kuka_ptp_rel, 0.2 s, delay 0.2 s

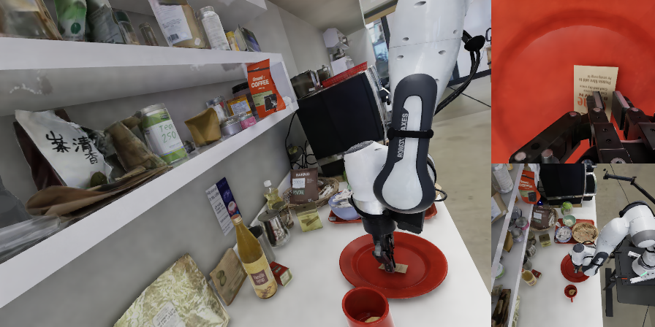R joints 10 29 -4 -136 14 165 2, 493 40 24, 1 5 -100, 16 99 5, 17. Camera 391 630 548, 57 -80 -21, -80 -48 -36

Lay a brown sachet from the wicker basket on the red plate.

PTP_REL {A1 0.06, A2 -0.03, A3 -0.05, A4 -0.08, A5 0.55, A6 0.09, A7 -0.33}
GRIP(52.0)
